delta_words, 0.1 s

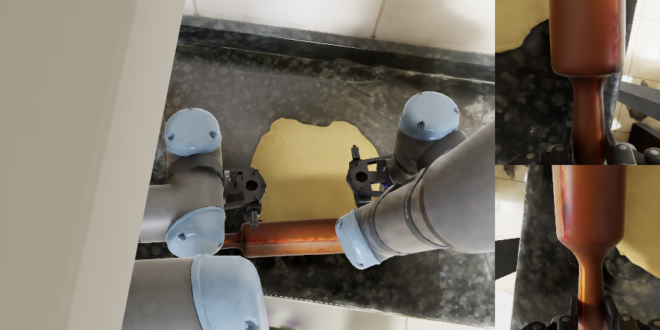R 251 1268 299, 1 96 -28, -6 28 96, 28. L -69 1270 277, 2 96 -29, 6 -29 -96, 30. Camera 1336, 0 95 31, 100 0 0

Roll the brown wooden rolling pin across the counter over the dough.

R left 7 away 22 ccw 5 close 27 L left 3 near 5 ccw 5 close 29
